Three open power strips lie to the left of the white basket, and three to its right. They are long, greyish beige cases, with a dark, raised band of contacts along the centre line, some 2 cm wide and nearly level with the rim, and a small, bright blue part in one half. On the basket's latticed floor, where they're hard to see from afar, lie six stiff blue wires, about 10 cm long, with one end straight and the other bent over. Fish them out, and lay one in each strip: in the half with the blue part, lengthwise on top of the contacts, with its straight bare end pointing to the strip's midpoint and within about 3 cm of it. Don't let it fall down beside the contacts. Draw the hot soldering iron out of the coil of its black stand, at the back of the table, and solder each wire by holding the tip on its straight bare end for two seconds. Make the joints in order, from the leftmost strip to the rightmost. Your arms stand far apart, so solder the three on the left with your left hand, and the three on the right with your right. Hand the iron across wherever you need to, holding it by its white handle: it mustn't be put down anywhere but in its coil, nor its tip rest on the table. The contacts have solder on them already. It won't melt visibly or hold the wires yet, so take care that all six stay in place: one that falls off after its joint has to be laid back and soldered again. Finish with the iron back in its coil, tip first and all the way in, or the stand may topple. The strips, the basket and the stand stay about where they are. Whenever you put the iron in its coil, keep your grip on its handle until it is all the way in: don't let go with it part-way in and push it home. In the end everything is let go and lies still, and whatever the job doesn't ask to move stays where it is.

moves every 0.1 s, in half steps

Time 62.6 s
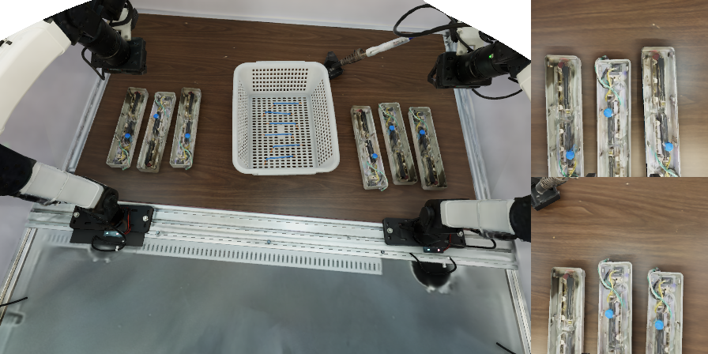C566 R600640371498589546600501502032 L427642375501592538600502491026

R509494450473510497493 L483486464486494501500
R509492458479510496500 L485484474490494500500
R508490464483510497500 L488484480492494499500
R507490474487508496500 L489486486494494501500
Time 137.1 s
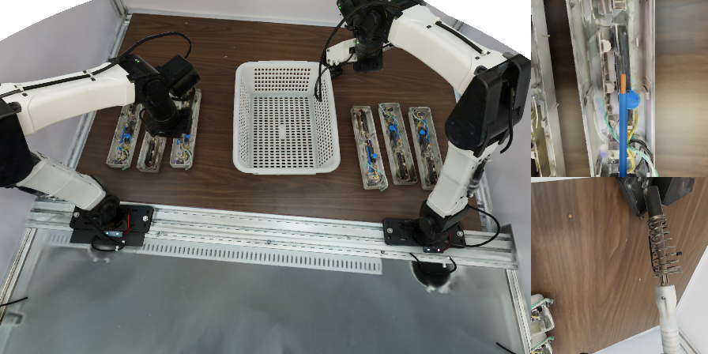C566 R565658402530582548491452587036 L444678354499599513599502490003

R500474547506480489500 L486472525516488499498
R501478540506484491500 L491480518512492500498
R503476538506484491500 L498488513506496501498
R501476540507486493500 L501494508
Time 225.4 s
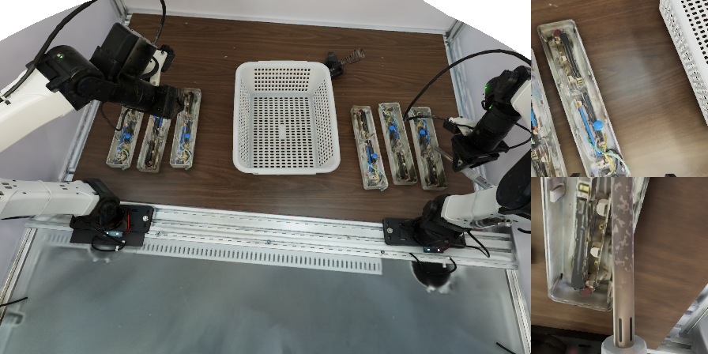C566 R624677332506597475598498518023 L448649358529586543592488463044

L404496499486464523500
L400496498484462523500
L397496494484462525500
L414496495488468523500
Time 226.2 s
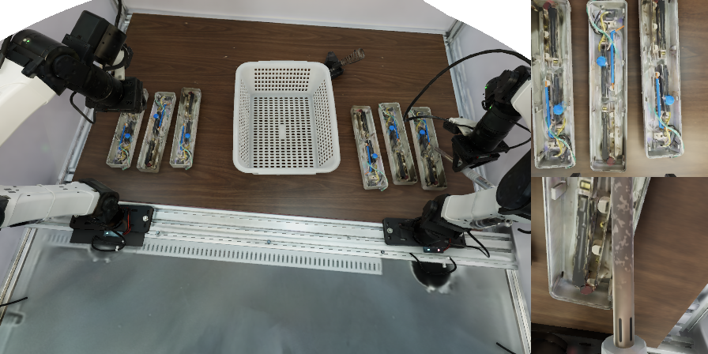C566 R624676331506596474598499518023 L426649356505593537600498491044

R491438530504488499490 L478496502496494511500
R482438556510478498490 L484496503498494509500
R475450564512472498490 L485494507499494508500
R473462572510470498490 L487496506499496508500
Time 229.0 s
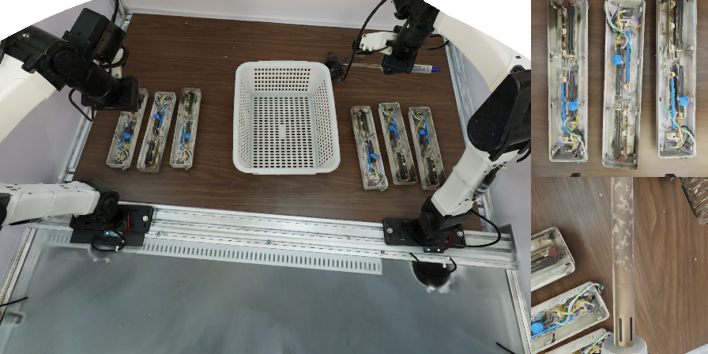C566 R579657394511595528528470591023 L423648357499593536600503494044

R477486563520484498490
R482488556518488499490
R483488552518490499490
R483488552516490499490
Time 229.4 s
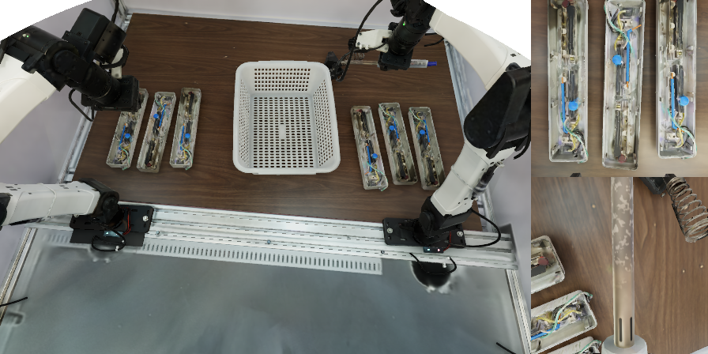C566 R577657397510595531524468592023 L423648357499593536600503494044

R481488554516490499490
R481488554516490499490
R483490550516490499490
R486490545514492499490
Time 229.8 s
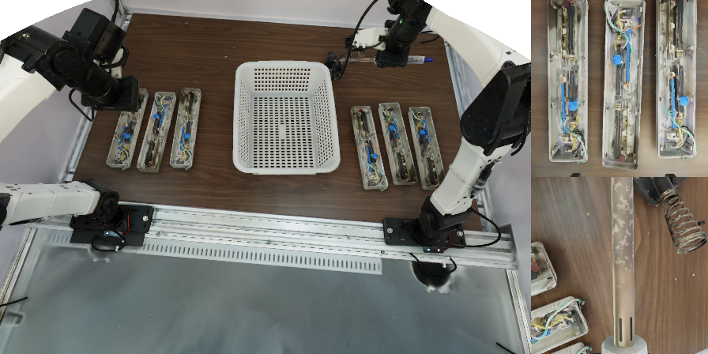C566 R576657399509594533520466592023 L423648357499593536600503494044

R489488541514494499490
R491488540514496501490
R493490538514498501490
R493490538514498501490
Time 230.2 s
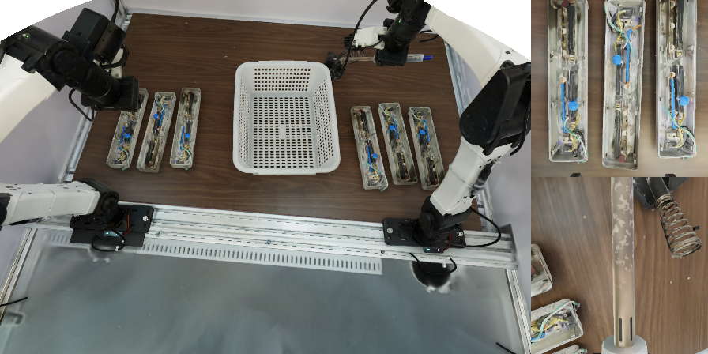C566 R575656400509594534518465592023 L423648357499593536600503494044

R494490534513500502490
R496492523508500501490
R500496512
R503498504
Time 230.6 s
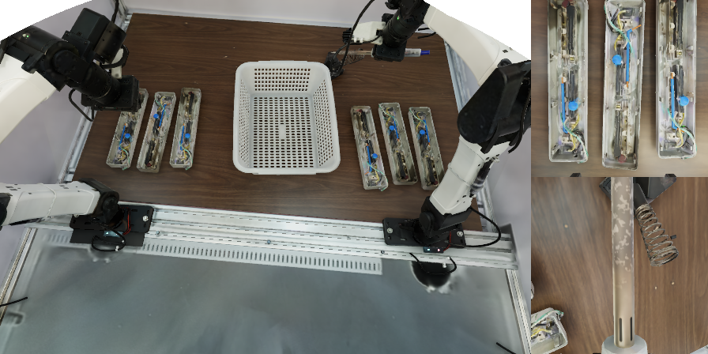C566 R574655405508592539518461590023 L423648357499593536600503494044

hold
hold
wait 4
R516494507499496492490
R527488515499494484490
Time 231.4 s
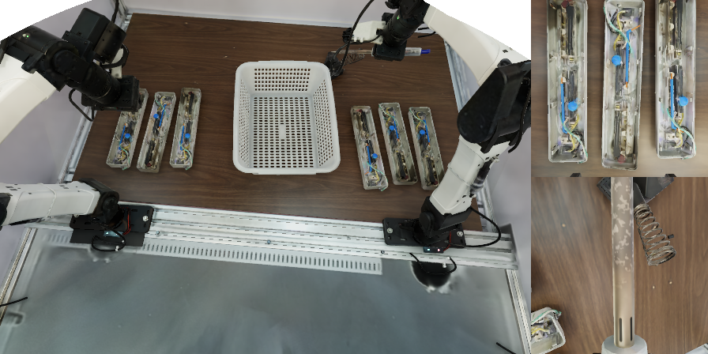C566 R574654406508591540517459590023 L423648357499593536600503494044

R550478529501488471490
R569476534499484460490
R586474537497484452490
R590472538497482448490
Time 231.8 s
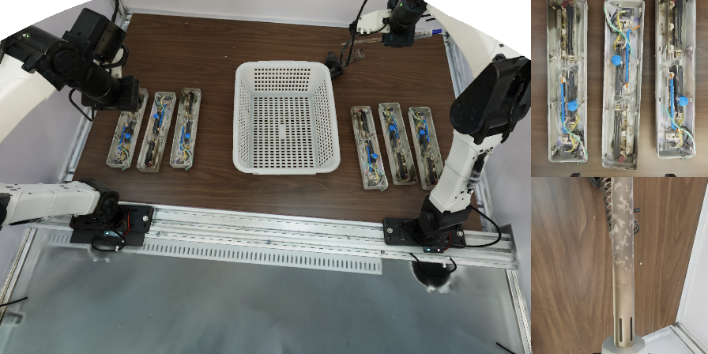C566 R580650412517588544506455589023 L423648357499593536600503494044

R588474535497480448490
R578478528495482452490
R569480522494484458490
R558492518496486464490
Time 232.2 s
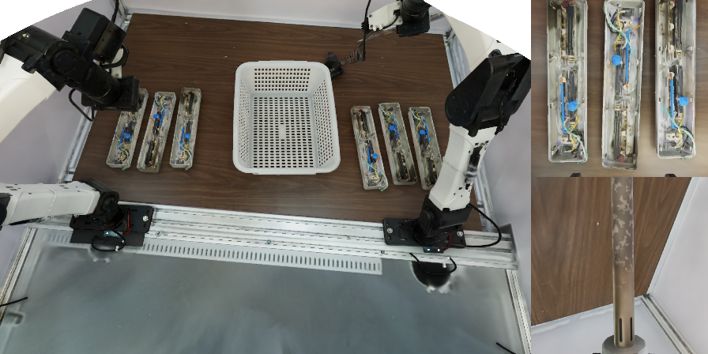C566 R591646419533582547487454588023 L423648357499593536600503494044

R548504516496488468490
R541512513497490472490
R531516513498494478490
R524524508497496486490
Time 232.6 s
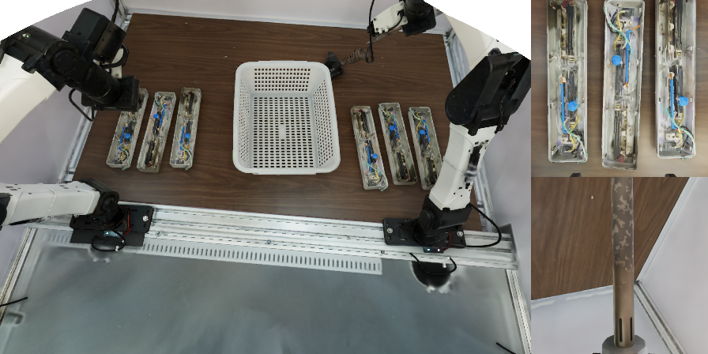C566 R595646421539578549478456587023 L423648357499593536600503494044

R517524503498498490490
R512530500497500494490
R512526498
R510518498
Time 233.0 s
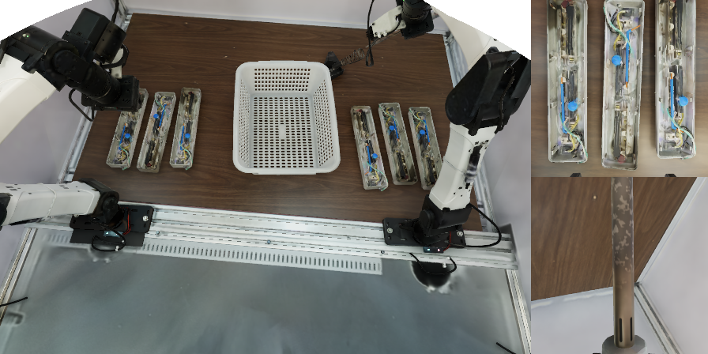C566 R596650422540578549476458587023 L423648357499593536600503494044

R510518498
R509514496
R509508494
R511504494
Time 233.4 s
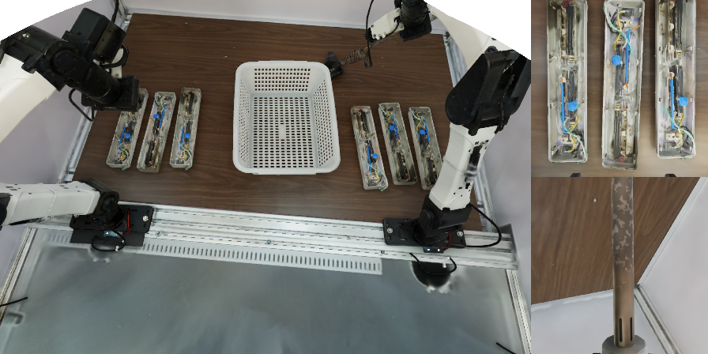C566 R596651422540578549476458587023 L423648357499593536600503494044

R511504494
R511504492
R511504492
R511500492
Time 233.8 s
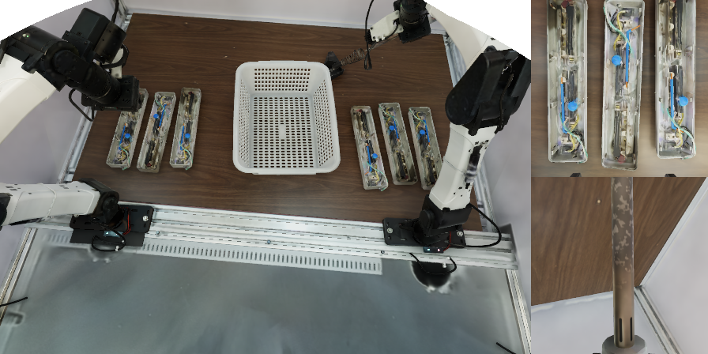C566 R596653422540578548476459588023 L423648357499593536600503494044

R507492495
R506486497
R504486497
R502486498
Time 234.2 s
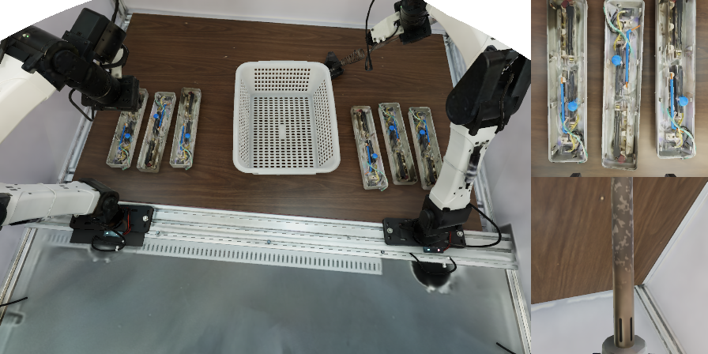C566 R597653421541578547476459588023 L423648357499593536600503494044

R500486498
R500492498
hold
hold
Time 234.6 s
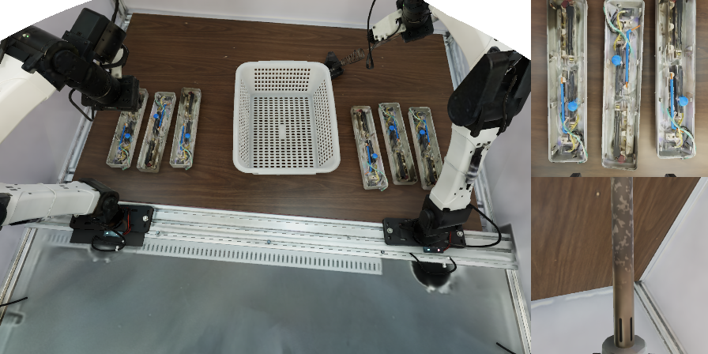C566 R597651421541577549476458587023 L423648357499593536600503494044

R498504500
R498504500
R498504500
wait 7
R494508503
R491514504
R483524505502500500490
R477532506
R469538508
R461530511
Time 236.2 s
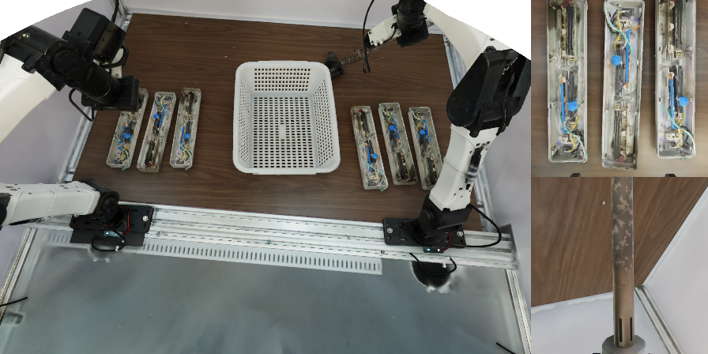C566 R595655421541577548475458587023 L423648357499593536600503494044

R462530513506500501490
R463540511
R465548510
R466546512502502502490
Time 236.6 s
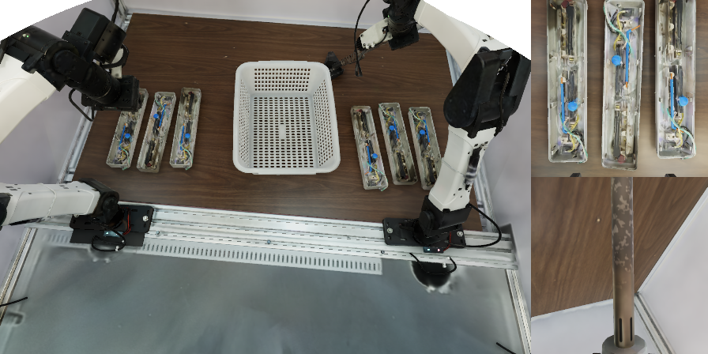C566 R591657422541576551474456586023 L423648357499593536600503494044

R466548514
R466556512
R467556510498502502490
R469556510499502504490
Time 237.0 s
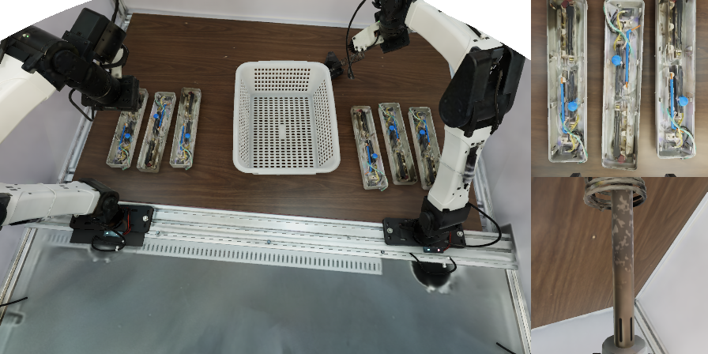C566 R587660423540575552474455585023 L423648357499593536600503494044

R475550507
R477546508501502506490
R475548507501502506490
R473550507499502506490
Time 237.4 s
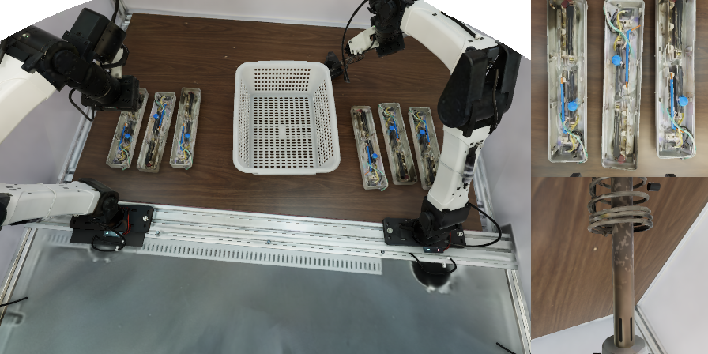C566 R586664423540575552475454585023 L423648357499593536600503494044

R471546507499500508490
R471546507501500508490
R474548505500500510490
R474550503500502512490
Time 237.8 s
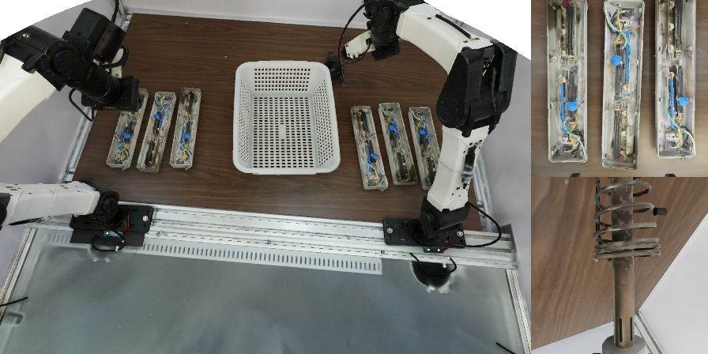C566 R584668423539575553476453585023 L423648357499593536600503494044

R474538505500500512490
R472538505501500514490
R472538505501500514490
R472538503499500514490
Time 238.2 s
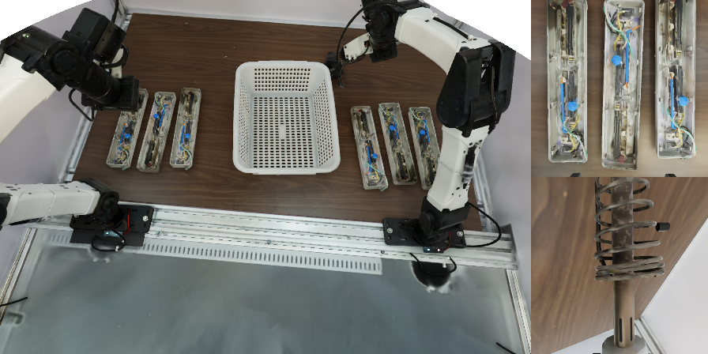C566 R583670424537576554478451584023 L423648357499593536600503494044

R474534503499500514490
R476530502498498513490
R478528502498498511490
R480526502498498509490
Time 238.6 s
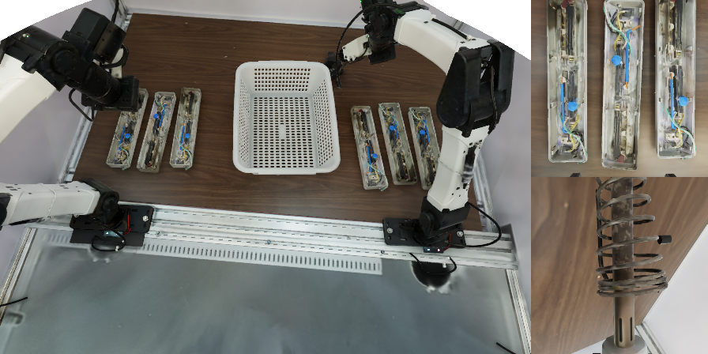C566 R582671424536576554479450584023 L423648357499593536600503494044

R480522502498498509490
R480522502498500509490
R484522499497500507490
R486520501
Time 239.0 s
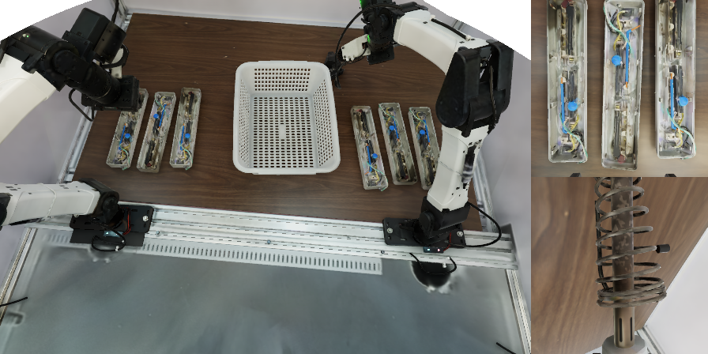C566 R581672424534577554480450584023 L423648357499593536600503494044

R488516500
R494508501
hold
hold
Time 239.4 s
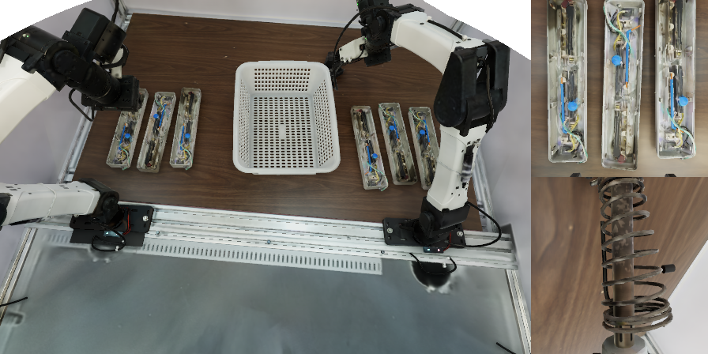C566 R580674424533578553481450585023 L423648357499593536600503494044

hold
R500500500
R498502500
hold
R496502501
R496502501
R496502501
R496502501
R496502501
R496502501
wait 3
R498502502500498500534
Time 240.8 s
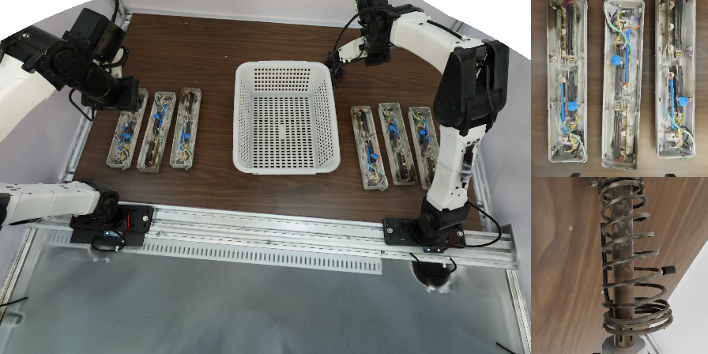C566 R580674424533578553481450585023 L423648357499593536600503494044

R498502502500498500534
R498502502500498500531
R504494499
R510486500
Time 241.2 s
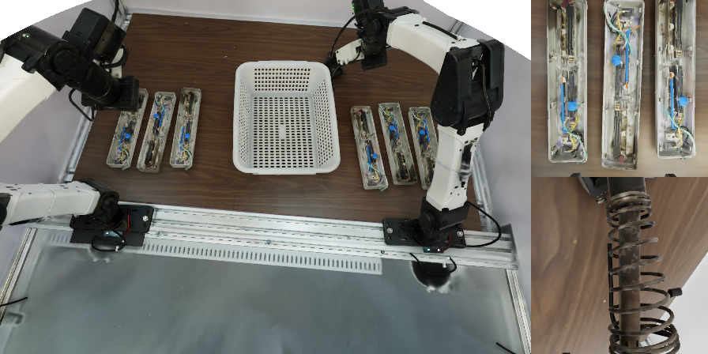C566 R578676424532578553480451585055 L423648357499593536600503494044

R510486500
R510486500
R505476493
R495464485
R486446470
R482426459
R486408425501502508500
R497398397499502516500
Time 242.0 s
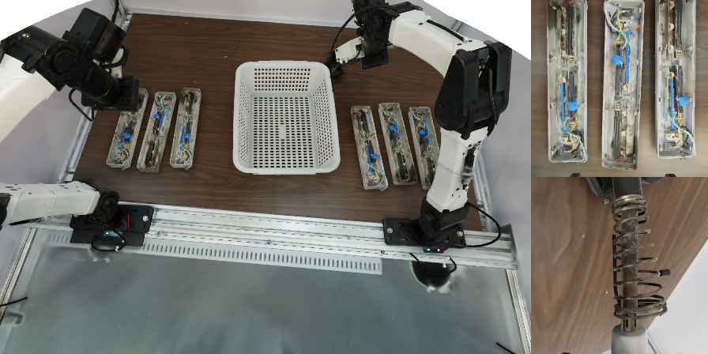C566 R576671421532579553479451585055 L423648357499593536600503494044

R516410385498504523500
R525430384494504525500
R525456392491504526500
R518486421487504519500
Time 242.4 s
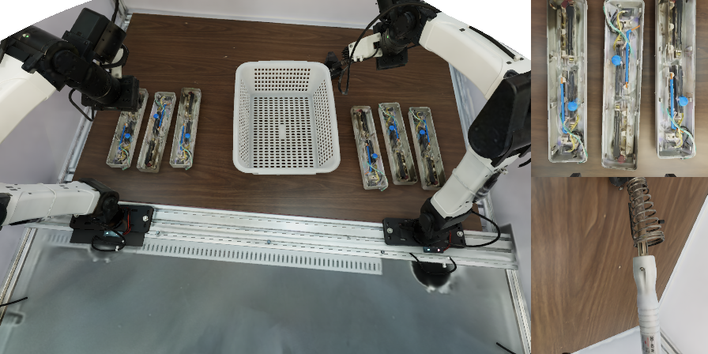C566 R578655404521581555486447583055 L423648357499593536600503494044

R520492421485504519500
R519488417485502519500
R525482402486502523500
R522476419491502518500
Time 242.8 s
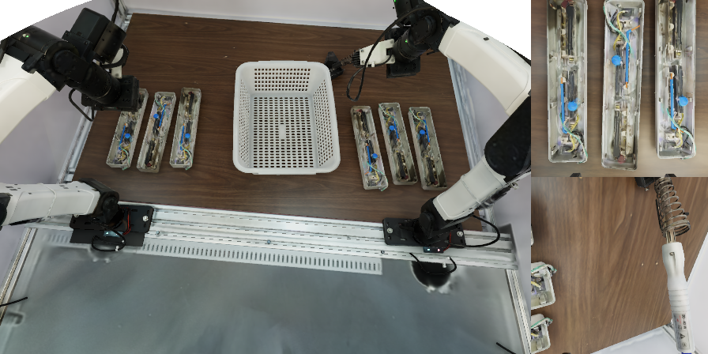C566 R580653396515584552490449586055 L423648357499593536600503494044

R520472419491502520500
R517480416489502520500
R521488403484502523500
R517492418485502519500
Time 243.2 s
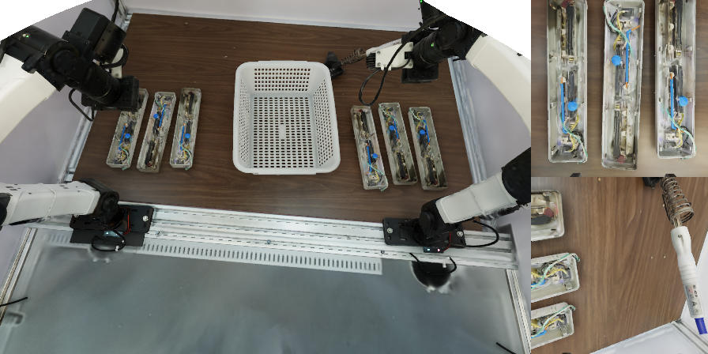C566 R583647386508585552496448586055 L423648357499593536600503494044

R515484418487502521500
R515486414486500521500
R519488401482500524500
R515492416485500519500
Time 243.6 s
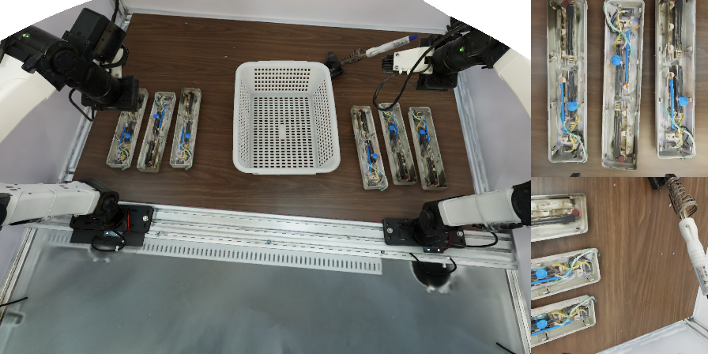C566 R587641376501586551502449586055 L423648357499593536600503494044

R510490413486498521500
R508494411484496521500
R513492404482496524500
R509494417483496519500
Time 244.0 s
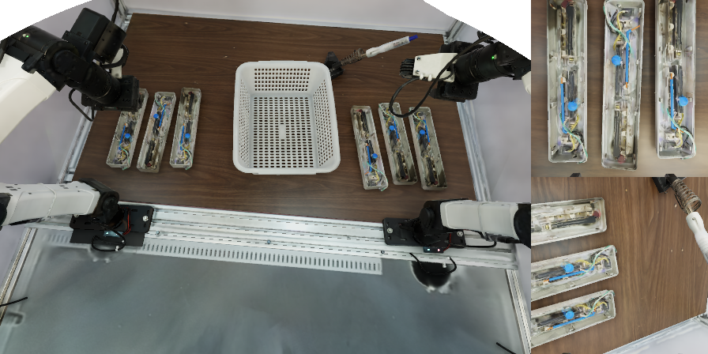C566 R591635364493586550511451586055 L423648357499593536600503494044

R502496422483492519500
R497498429485490517500
R498496435485492517500
R499492441488492514500
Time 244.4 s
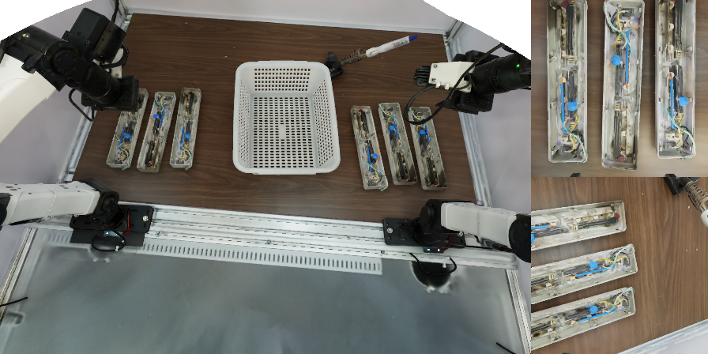C566 R593634356487588546514455588055 L423648357499593536600503494044

R495490448490492514500
R491490461492492512500
R492488467494492511500
R491486471496492511500
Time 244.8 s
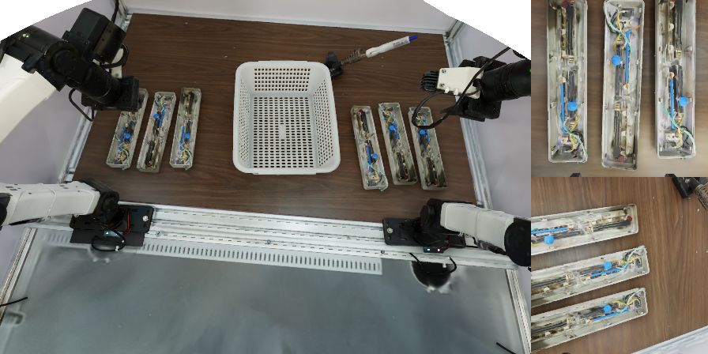C566 R594633352483588544515458590055 L423648357499593536600503494044

R493486471498494509500
R492486469498494509500
R492486469498494509500
R493488475498494509500
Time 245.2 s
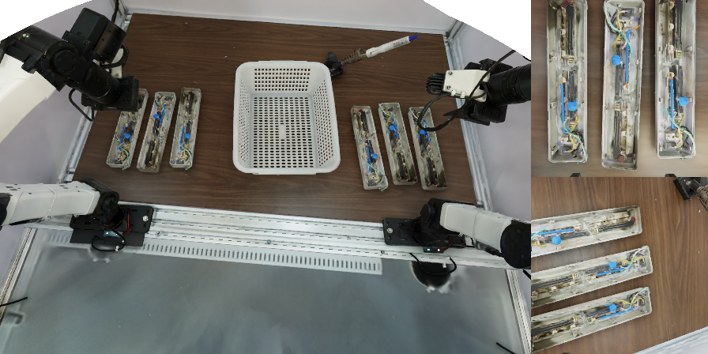C566 R594632349481588544516459590055 L423648357499593536600503494044

R491490481497494507500
R487494486497492507500
R488494488497494507500
R490494490497494505500
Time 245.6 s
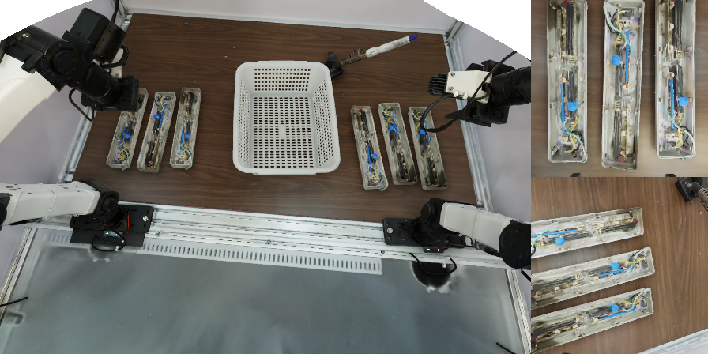C566 R594631348480588544516459590055 L423648357499593536600503494044

R490494490497494505500
R492496491499496504500
R495500495
hold
